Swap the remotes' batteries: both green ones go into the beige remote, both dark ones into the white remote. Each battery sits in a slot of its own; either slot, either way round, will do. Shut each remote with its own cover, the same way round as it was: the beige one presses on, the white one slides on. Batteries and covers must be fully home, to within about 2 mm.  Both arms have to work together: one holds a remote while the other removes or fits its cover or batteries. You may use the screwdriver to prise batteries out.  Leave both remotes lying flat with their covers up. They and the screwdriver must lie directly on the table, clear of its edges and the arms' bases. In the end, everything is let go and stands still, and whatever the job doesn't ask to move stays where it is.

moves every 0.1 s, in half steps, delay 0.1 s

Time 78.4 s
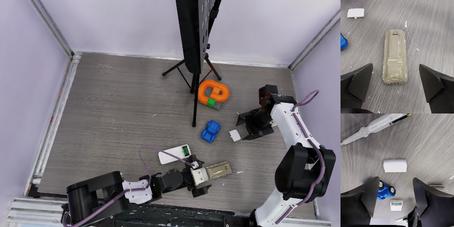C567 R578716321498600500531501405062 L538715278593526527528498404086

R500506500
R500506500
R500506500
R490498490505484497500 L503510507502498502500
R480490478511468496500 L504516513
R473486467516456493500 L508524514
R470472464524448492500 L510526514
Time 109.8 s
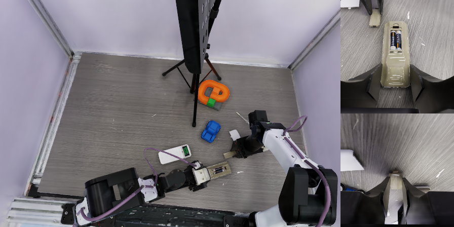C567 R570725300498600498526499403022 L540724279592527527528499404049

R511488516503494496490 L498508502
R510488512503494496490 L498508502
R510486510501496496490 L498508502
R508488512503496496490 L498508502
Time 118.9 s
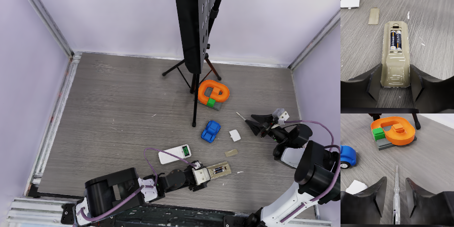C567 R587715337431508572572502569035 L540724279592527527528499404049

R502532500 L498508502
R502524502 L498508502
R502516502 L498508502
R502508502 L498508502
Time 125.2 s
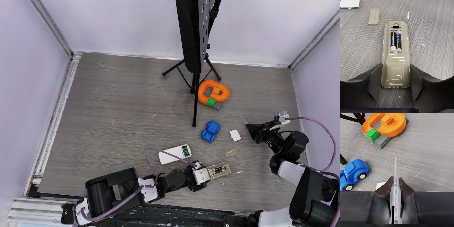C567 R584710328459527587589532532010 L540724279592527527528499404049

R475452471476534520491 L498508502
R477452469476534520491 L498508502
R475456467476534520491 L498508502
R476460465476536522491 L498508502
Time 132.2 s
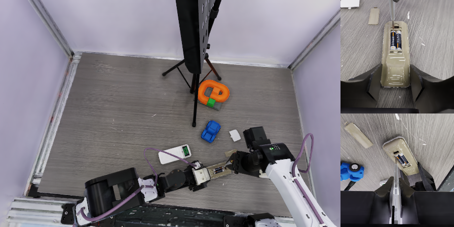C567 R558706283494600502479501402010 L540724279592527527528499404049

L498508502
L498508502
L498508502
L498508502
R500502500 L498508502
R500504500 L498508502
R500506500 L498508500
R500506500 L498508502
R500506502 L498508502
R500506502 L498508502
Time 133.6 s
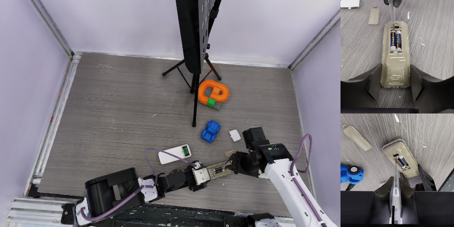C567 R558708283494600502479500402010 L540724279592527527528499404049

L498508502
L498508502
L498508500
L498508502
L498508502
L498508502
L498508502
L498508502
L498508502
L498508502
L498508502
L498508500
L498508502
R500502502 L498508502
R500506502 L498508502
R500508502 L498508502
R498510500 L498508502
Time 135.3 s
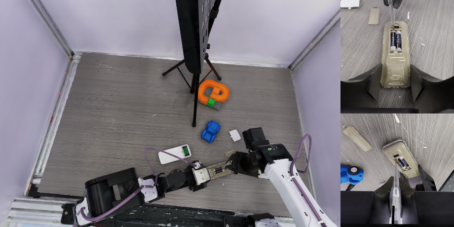C567 R558709283494600502479501402010 L540724279592527527528499404049

R498512502 L498508502
R498512502 L498508500
R498508502 L498508502
R500508502 L498508502
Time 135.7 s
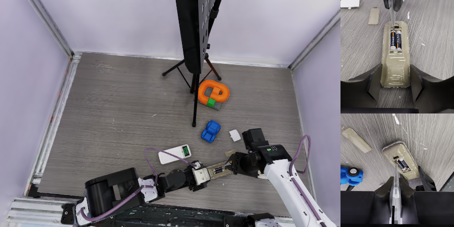C567 R558710283494600502479501402010 L540724279592527527528499404049

R498508500 L498508500
R498508500 L498508502
R498508500 L498508502
R498508500 L498508502
R500508500 L498508502
R500508500 L498508502
R500506500 L498508502
R498508500 L498508502
R500508500 L498508502
R500506500 L498508502
R500506500 L498508502
R500506500 L498508502
R500506500 L498508502
R504508501494500511491 L498508502
R508510501492500523491 L498508502
R512512502490498533491 L498508502
R512512502489494537491 L498508502
R512512502491492537491 L498508502
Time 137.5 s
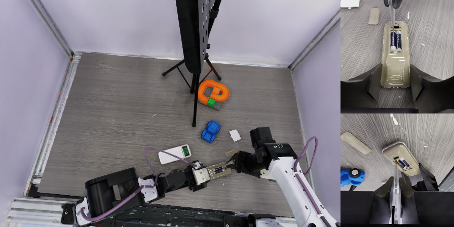C567 R560710284482598499475494403010 L540724279592527527528499404049

R510514502491490537491 L498508502
R506512499495490526491 L498508502
R506512501496490524491 L498508502
R508512501496488524491 L498508502
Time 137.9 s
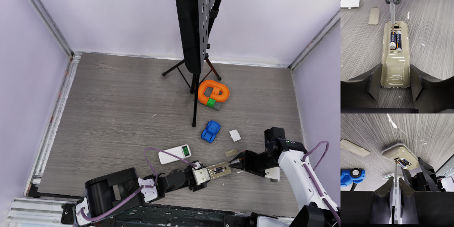C567 R562711285463593495476485404010 L540724279592527527528499404049

R506512501495490519491 L498508502
R502510500498490512491 L498508502
R500508498500490500491 L498508502
R506506499503490492491 L498508502
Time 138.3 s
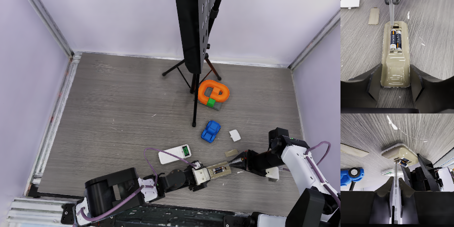C567 R562712285452587493479480404010 L540724279592527527528499404049

R506506499501492492491 L498508502
R506506499501492492491 L498508500
R506506499501494492491 L498508502
R508506499501496492491 L498508502
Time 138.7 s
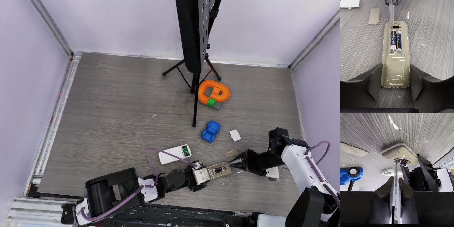C567 R562712285452587493480481404010 L540724279592527527528499404049

R508506499499496492491 L498508502
R508506499499496492491 L498508502
R508506499499496492491 L498508502
R508506499499496492491 L498508502
R508506499499498494491 L498508502
R508506499499498494491 L498508502
R508506499499498494491 L498508502
R508504499499498494491 L498508502
R506502499501500496491 L498508502
R502498500500500500491 L498508502
R504494501 L498508502
R506488501 L498508502
R508484501 L498508502
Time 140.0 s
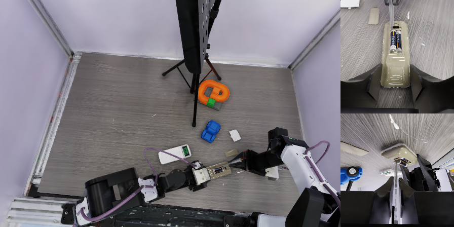C567 R562712285452587493482482403010 L540724279592527527528499404049

R510480502 L498508502
R512474502 L498508502
R512470502 L498508502
R510466502 L498508502
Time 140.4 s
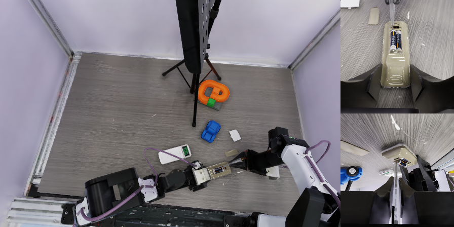C567 R562712285453588492483482403010 L540724279592527527528499404049

R508464501499504506491 L498508502
R500462500503504494491 L498508500
R492462497507504483491 L498508502
R487460494512504470491 L498508502
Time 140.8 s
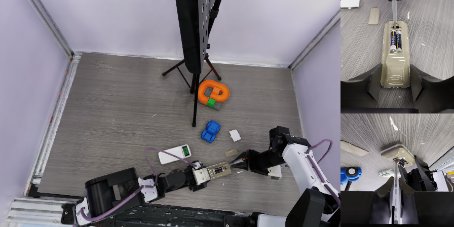C567 R563711284456589490484482403010 L540724279592527527528499404049

R487460492513506462491 L498508502
R486464487511510461491 L498508502
R486474485508514467491 L498508502
R488480486504516478491 L498508502
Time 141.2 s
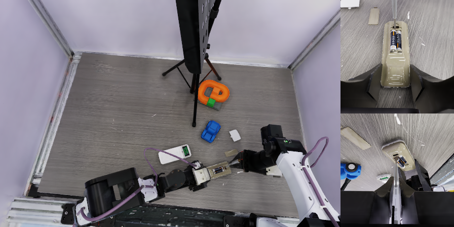C567 R561708284476597497486493401010 L540724279592527527528499404049

R490482486504516480491 L498508502
R491484484504516480491 L498508500
R487484483503512482491 L498508502
R491486484504512491491 L498508502
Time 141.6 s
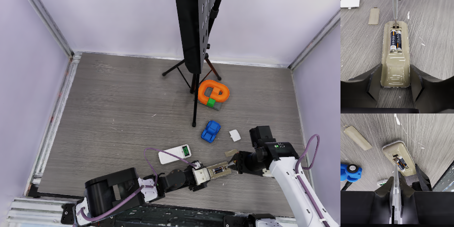C567 R560707283491600500485499401010 L540724279592527527528499404049

R497490485500514498491 L498508502
R499494486497514504491 L498508502
R494492487499510506491 L498508500
R490490488499508508491 L498508502
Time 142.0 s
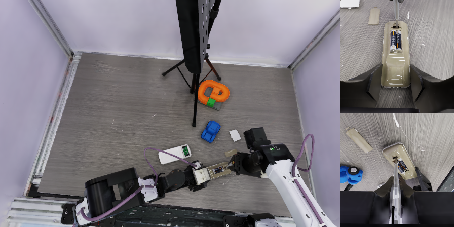C567 R560708282497600502482501402010 L540724279592527527528499404049

R490488490500508510491 L498508502
R489486492500506510491 L498508502
R489486492500506510491 L498508502
R489486492500506510491 L498508500
R489486492500506510491 L498508502
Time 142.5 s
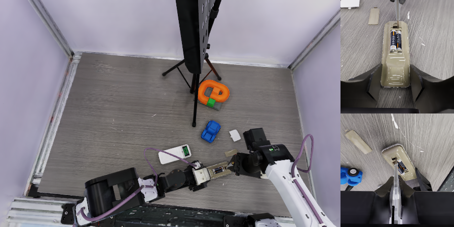C567 R560708282498600501482501402010 L540724279592527527528499404049

R490490490498504510491 L498508502
R492494490497504508491 L498508502
R494500491495502503491 L498508502
R499502494 L498508502
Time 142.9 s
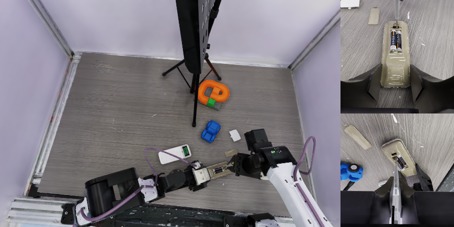C567 R559706282495600503480502402010 L540724279592527527528499404049

R501502496 L498508502
L498508502
L498508500
L498508502
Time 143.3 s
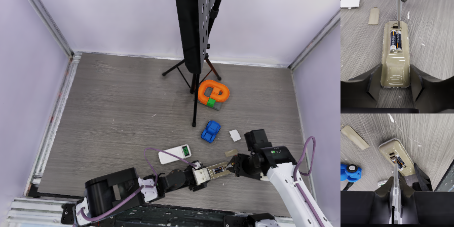C567 R559706281494600501479500402010 L540724279592527527528499404049

L498508502
R504502501 L498508502
R506502501 L498508502
R504502501 L498508500
R504502503 L498508500
R502502502 L498508502
R502504502 L498508502
R502506502 L498508502
R501508504 L498508502
R501508506 L498508502
R501506508 L498508502
R501508508 L498508502
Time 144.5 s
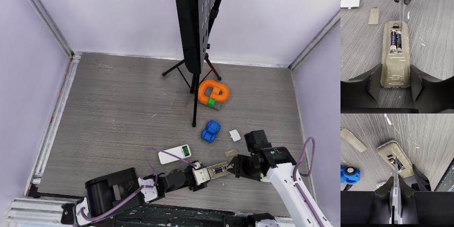C567 R559707280494600500479499402010 L540724279592527527528499404049

R501510508 L498508502
R501510508 L498508502
R501510508 L498508502
R501510506 L498508502
R501510506 L498508502
R501510506 L498508500
R501510506 L498508502
R501510506 L498508502
R501510506 L498508502
R501510506 L498508502
R501510506 L498508502
R501510506 L498508502
R501510506 L498508502
R501508506 L498508502
R501510506 L498508502
R501510506 L498508502
R501504504 L498508500
R502498502 L498508502
R501496504 L498508502
R503494507 L498508502
R503494509 L498508502
R502494511 L498508502
R500494510 L498508502
R502494511 L498508502
R502494511 L498508500
R500494510 L498508502
R500494510 L498508502
R502494511 L498508502
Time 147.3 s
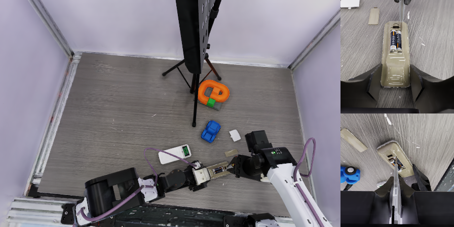C567 R559707280493600500479499402010 L540724279592527527528499404049

R501494508 L498508502
R501494506 L498508500
R501494506 L498508500
R501494506 L498508502
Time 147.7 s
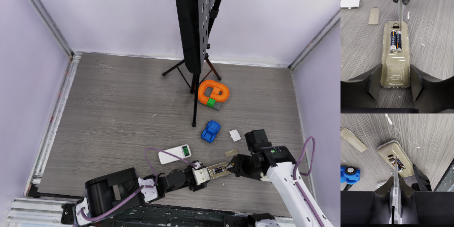C567 R559707281494600500479499402010 L540724279592527527528499404049

R501494504 L498508502
R500496502 L498508502
L498508502
L498508500
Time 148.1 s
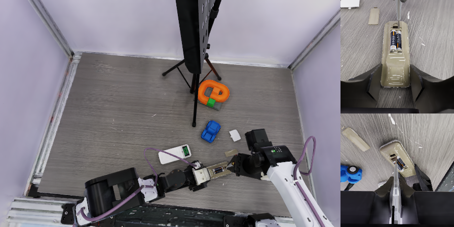C567 R559707281494600501479500402010 L540724279592527527528499404049

L498508502
R498500498 L498508502
R494502497 L498508502
R494504497 L498508500
R494506497 L498508502
R494508497 L498508502
R495510495 L498508502
R495510493 L498508502
R495512491 L498508502
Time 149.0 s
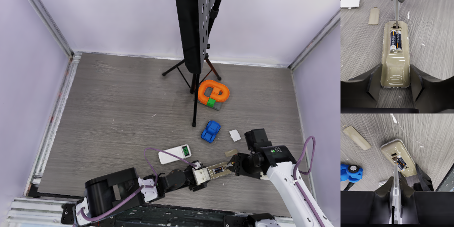C567 R559707282494600502480501402010 L540724279592527527528499404049

R496512489 L498508500
R498512489 L498508502
R498514487 L498508502
R498516487 L498508502
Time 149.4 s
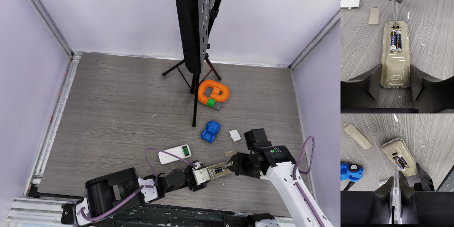C567 R558707282494600503480502402010 L540724279592527527528499404049

R498514487 L498508502
R500510490 L498508500
R497506491 L498508502
R497506491 L498508500
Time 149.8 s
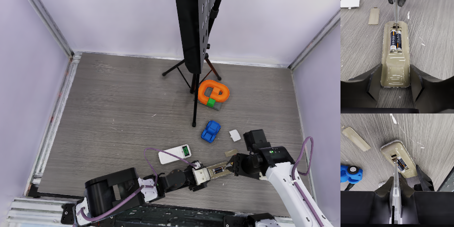C567 R558708282495600503479502402010 L540724279592527527528499404049

R497504491 L498508502
R497504491 L498508502
R497502493 L498508500
R497500493 L498508502
